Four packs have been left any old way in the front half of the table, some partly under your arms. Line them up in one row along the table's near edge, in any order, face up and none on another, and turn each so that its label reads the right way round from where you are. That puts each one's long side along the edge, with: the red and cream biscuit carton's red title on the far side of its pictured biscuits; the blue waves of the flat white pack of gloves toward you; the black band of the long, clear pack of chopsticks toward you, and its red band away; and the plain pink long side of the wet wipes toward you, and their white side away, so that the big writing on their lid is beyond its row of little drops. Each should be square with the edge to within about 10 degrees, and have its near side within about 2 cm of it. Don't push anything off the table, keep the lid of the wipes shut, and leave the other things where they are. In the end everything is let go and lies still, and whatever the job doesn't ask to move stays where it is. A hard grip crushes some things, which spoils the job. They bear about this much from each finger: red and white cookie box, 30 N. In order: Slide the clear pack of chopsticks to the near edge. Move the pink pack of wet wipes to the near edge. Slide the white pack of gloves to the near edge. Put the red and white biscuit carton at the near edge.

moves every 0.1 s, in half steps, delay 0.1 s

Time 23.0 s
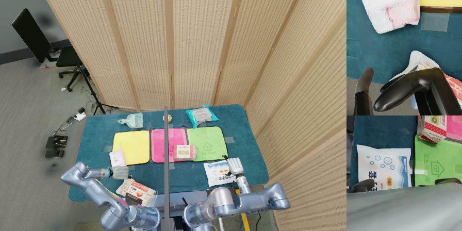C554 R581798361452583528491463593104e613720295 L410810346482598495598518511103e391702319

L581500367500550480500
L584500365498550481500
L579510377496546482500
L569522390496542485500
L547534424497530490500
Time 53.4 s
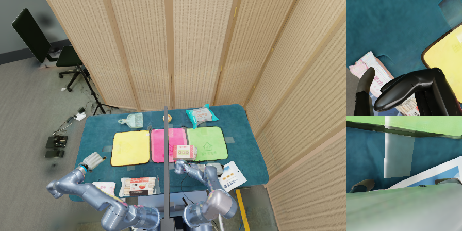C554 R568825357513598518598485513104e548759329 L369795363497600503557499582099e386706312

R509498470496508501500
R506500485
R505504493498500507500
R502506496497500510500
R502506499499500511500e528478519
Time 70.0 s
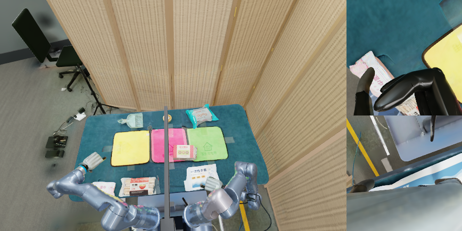C554 R557820334500600509404497528104e590731333 L369795363498600502557500582099e386706312

R470442546498526501500
R448462579498542501500
R432482602498554501500
R412492618497566505500
R401494626495572507500
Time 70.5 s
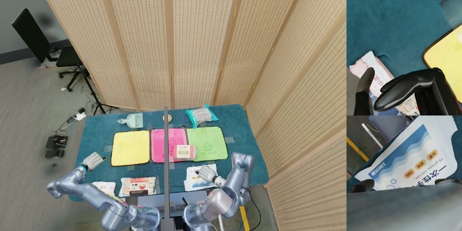C554 R547811352504600507420499560104e584723340 L369795363498600502557500582099e386706312

R392494628493576508500e413516538
R391494627495576509500e399524534
R393498620496576511500
R398498616497576510500
R419502587498558507500
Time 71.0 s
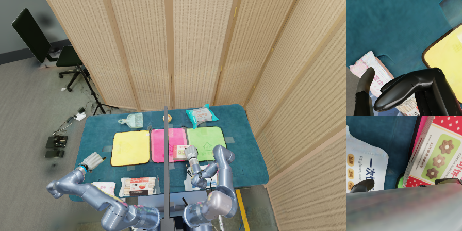C554 R528811381503600502468500595104e564726348 L369795363498600502557500582099e386706312

R440504565499544506500
R469506538500526503500
R482502519501512502500
R497500505
R497496502
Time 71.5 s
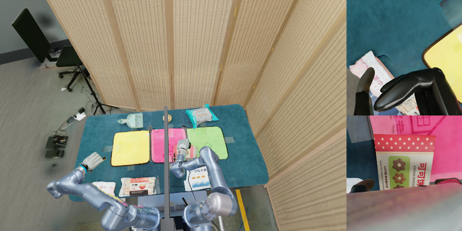C554 R515812396500600500501500600104e546731348 L369795363498600502557500582099e386706312

hold
hold
hold
hold
hold
hold
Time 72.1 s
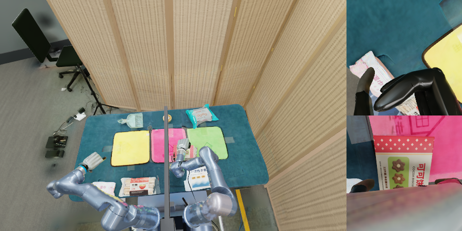C554 R515812396500600500502500600104e545731348 L369795363498600502557500582099e386706312

hold
R500506500
R500510500
R500514500
R500514500
R502514499
R503514500
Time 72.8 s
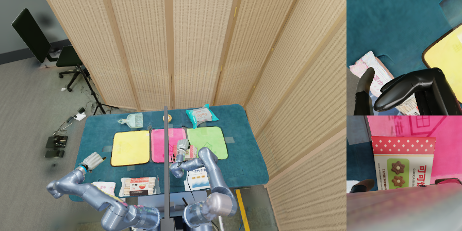C554 R514814396500600500502500600104e544732347 L369795363498600502557500582100e386706312

R503514500
R503514500
R503514500
R504510499
R503504500
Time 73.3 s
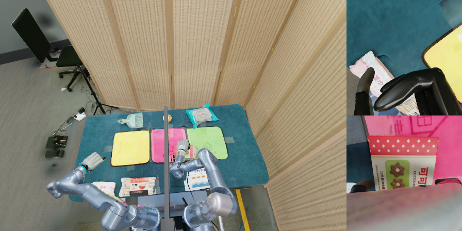C554 R514816396500600500502500600104e544734347 L369795363498600502557500582100e386706312

hold
hold
R502502499500500500481
R502502499500500500481
R503502500500500500492
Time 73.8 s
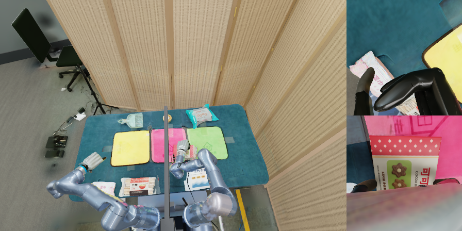C554 R514817396500600500502500600094e544734347 L369795363498600502557500582100e386706312

R503502500500500500495
R502500499500500500495
R502500499500500500495
R502502499500500500505
hold
R502498499
R502496499
R506484498
R510470497
R529464488
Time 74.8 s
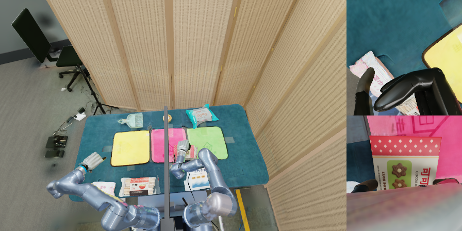C554 R515815395500600500501500600093e546733347 L369795363498600502557500582100e386706312

R545466480
R571480467502498499500
R587488459
R616496444499496498500
R633496436500494500500
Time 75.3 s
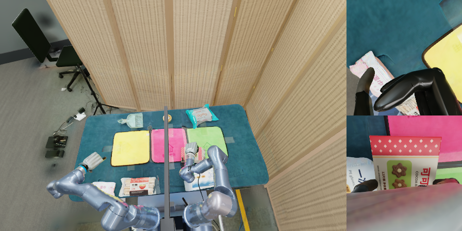C554 R531811387499600500500500600093e559729347 L369795363498600502557500582100e386706312

R653496425
R657496422500496497500
R662496421500494497500
R664496417500494497500
R653496423
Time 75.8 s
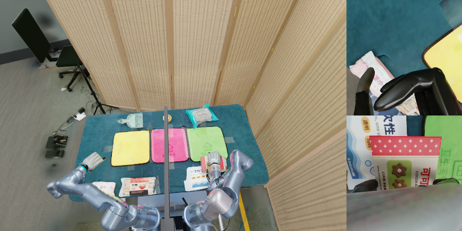C554 R568811368498600501495499600093e587724338 L369795363498600502557500582100e386706312

R641498430499496496500
R618496446500494497500
R602498452499496496500e545472444
R574506467
R557514475
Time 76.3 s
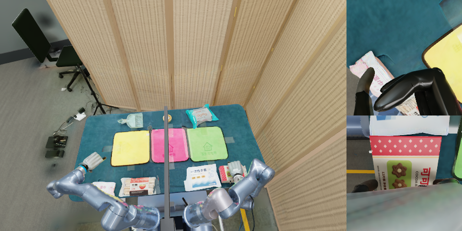C554 R597811352499600499493501600093e603716323 L369795363498600502557500582100e386706312

R528520491
R512526496502498499500
R498526501
R498522504
R497512505
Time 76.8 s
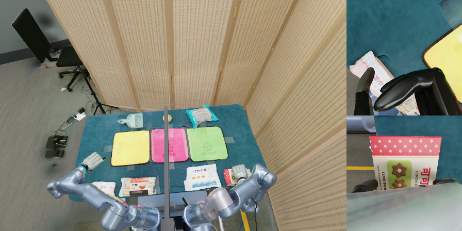C554 R604817349500600499492501600093e605720319 L369795363498600502557500582100e386706312

R498506504
R497502505
R497500505
R497498505
R498498504
R498498504
R498498504
R498498504
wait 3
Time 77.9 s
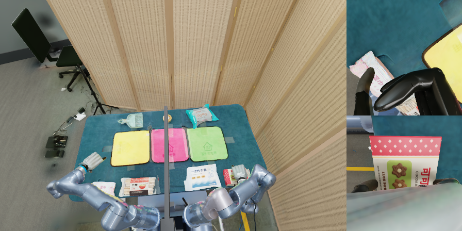C554 R603818350500600500492500600093e605722319 L369795363498600502557500582100e386706312

R500500497500498500514
R501502494500498500513
R502502493500500500506
R502504493
R501504494
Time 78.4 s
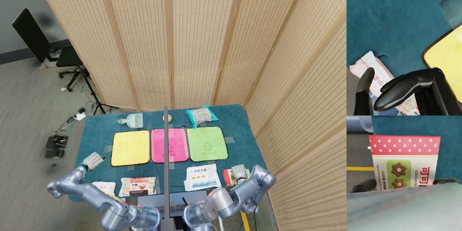C554 R603818350500600501491499600096e605722319 L369795363498600502557500582100e386706312

R501502494
R501502494
R501502494
R502502496
R502502496
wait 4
R500494500
R500488500
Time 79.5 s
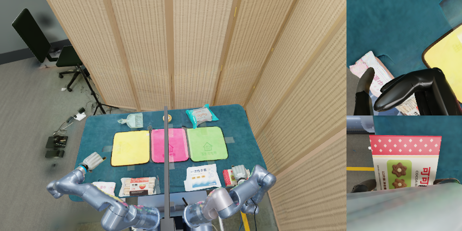C554 R603818349500600500492500600097e605722319 L369795363498600502557500582100e386706312

R500478503
R499468506
R501470504
R501478504
R501488504
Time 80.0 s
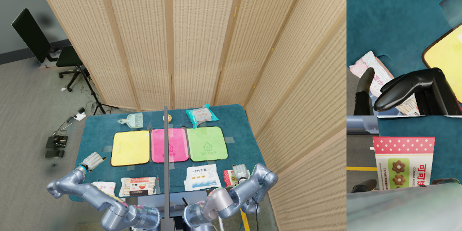C554 R603814349499600500492500600097e605718319 L369795363498600502557500582100e386706312

R499494506
R501496504
R501496504
R501496504
R498496504
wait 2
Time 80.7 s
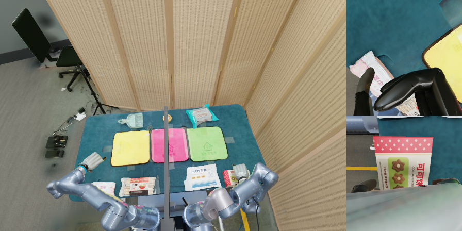C554 R603812349500600500492500600097e605717319 L369795363498600502557500582100e386706312

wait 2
R501496504 L514498514500488500500
R501492507 L528496529500474500500
R507476541 L559486565500446497500
R511462573 L579482588499424496500
R517446612 L592478598501420492500
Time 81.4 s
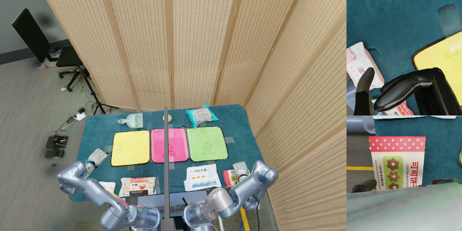C554 R603811352499600499492501600097e605714321 L374795369496600502539500592100e390697318

R510464574 L559488555499448493500
R511458585 L555490553501450494500
R510480551 L545498538498460497500
R512464577 L550496537499468496500
R515468580 L535498528498468497500
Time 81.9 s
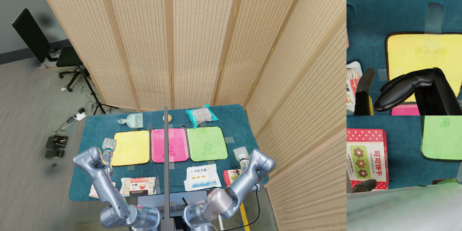C554 R606800373500600501491499600097e598699328 L390791386499600501492499600100e408687331

R513462574 L527496522500480497500
R507480535 L512498509500494497500
R505498506
R502498506
hold
